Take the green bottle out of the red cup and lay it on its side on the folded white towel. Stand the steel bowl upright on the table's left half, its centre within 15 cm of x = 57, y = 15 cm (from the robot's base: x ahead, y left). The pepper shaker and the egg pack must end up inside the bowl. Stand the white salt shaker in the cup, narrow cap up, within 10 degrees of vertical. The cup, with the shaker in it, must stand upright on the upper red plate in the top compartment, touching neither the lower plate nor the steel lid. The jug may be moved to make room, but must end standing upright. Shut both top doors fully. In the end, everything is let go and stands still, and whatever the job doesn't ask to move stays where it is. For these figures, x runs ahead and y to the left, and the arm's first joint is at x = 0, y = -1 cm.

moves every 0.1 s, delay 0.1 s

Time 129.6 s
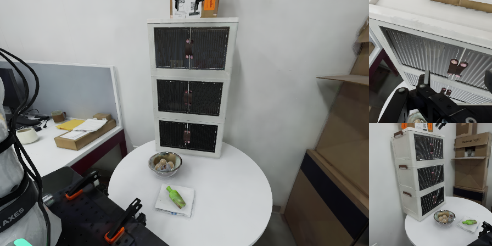C523 R499450449489568573599500515078e431427310

R494496478495498499506
R495499482495499500500
R496502485496499500500
R496504487496499500500
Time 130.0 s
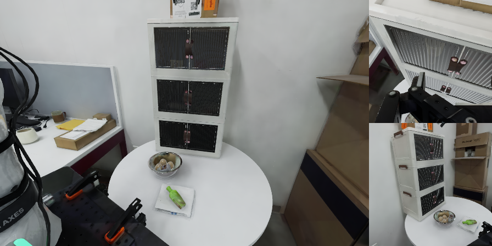C523 R499447446489568572599499516087e431426307

R496505488496499500500
R496504488496499500500
R496502490496499500500
R496500493
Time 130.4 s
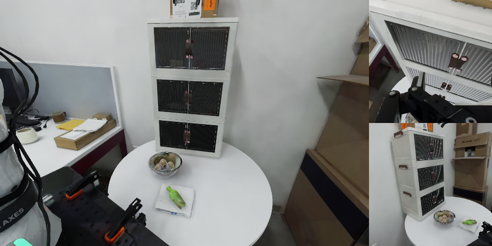C523 R499448444488570571599499517087e431426307

R497499497
R498500500
R499501502
R499501502
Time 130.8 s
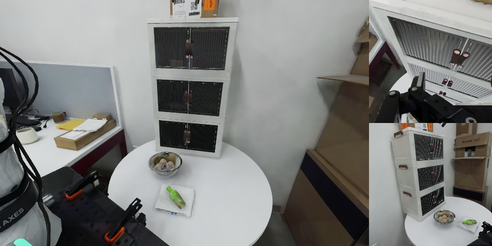C523 R498448443488571569598500517087e430426306

hold
hold
R502500501
R502500501
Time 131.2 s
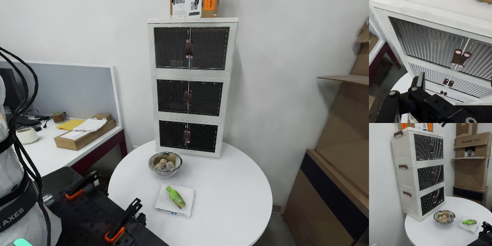C523 R498448443488571569599500517087e430426306

R501500501
hold
hold
hold
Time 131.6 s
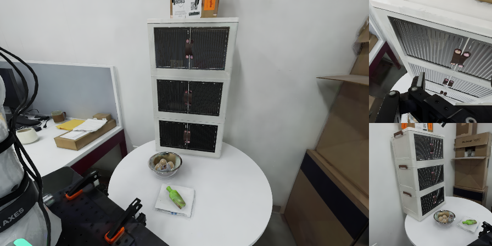C523 R498448443488571569599500517087e430426306

hold
hold
hold
hold
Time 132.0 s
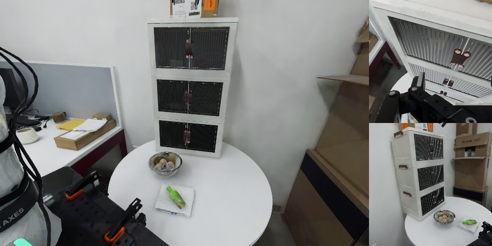C523 R498448443488571569599500517087e430426306

hold
hold
hold
hold
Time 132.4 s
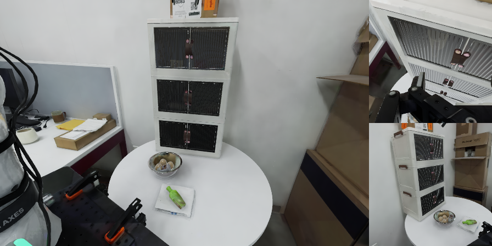C523 R498448443488571569599500517087e430426306

done
